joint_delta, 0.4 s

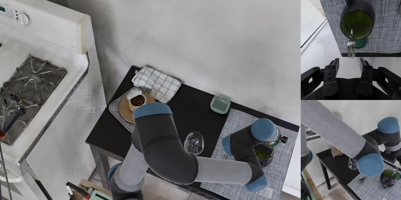R joints -229 -74 111 -157 -75 141, 564 -353 215, 51 -20 -84, 14 98 -15, 42. Camera -324 -236 1615, 49 25 -84, 45 -89 0

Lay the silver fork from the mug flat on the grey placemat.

R519587507390469549499
